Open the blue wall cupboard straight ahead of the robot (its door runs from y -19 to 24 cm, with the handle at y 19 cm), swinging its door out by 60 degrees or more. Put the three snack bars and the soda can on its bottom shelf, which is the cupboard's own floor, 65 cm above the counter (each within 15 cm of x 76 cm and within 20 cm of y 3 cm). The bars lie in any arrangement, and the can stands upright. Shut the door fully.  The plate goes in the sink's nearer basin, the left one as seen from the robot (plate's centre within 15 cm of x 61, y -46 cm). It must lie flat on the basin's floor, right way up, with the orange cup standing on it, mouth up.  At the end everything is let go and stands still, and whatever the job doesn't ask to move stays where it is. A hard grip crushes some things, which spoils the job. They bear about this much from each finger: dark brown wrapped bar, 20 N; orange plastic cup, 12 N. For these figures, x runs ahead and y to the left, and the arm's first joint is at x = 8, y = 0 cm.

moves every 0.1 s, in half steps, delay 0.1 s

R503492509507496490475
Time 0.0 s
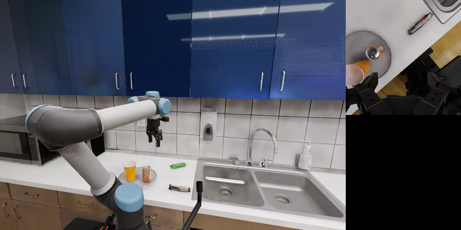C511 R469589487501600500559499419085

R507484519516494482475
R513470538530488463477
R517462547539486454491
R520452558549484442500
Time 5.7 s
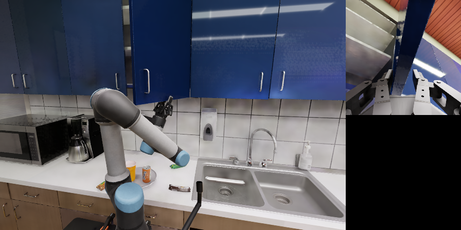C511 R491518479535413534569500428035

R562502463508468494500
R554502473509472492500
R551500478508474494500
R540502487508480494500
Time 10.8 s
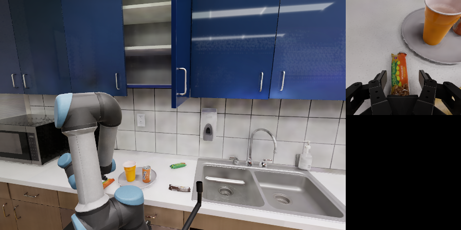C511 R386649495532572562589500454056

R499514504
hold
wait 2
R492504504
R487510507
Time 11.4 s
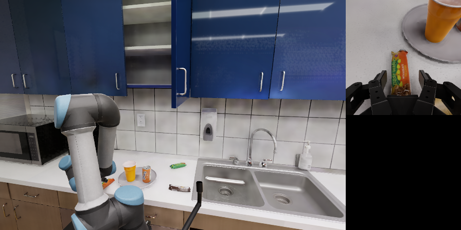C511 R385652495532572562589500454056

R495528517
R507544525
R513544525
R511534518
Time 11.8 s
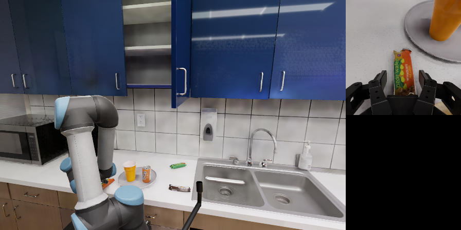C511 R385657499532572562589500454056

R506516508
R503508503
hold
hold
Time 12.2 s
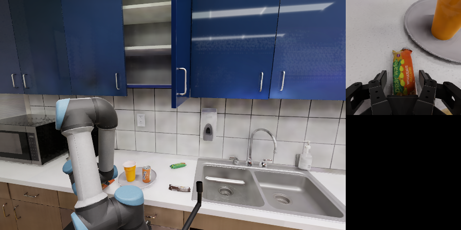C511 R386660500532572562589500454056

R500502500500500500460
R500502500500500500460
R500500500500500500460
R500498500500500500461
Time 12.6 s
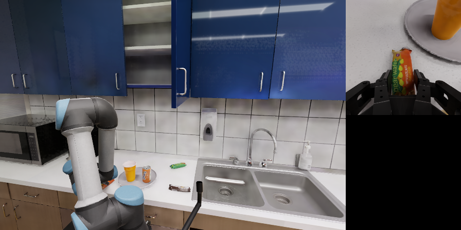C511 R386660500532572562589500454036

R500498500500500500467
R500496500500500500467
R502476501500500500467
R502454501
